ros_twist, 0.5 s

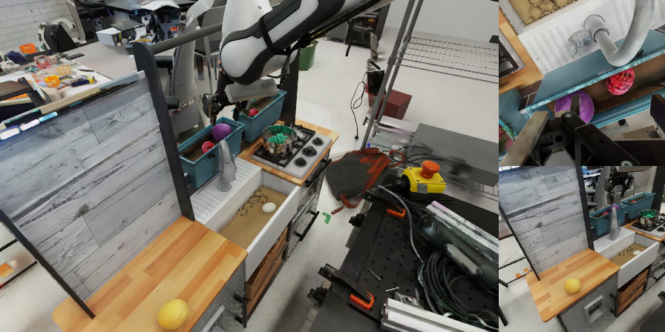R 789 -47 255, 25 2 -97, 33 94 11, 72. Camera 299 471 686, 46 -60 -65, -79 -61 0

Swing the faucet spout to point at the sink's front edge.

twist: {linear: {x: -0.055, y: 0.080, z: -0.060}, angular: {x: 0.01, y: 0.19, z: -0.09}}
gripper: {position: 0.073}
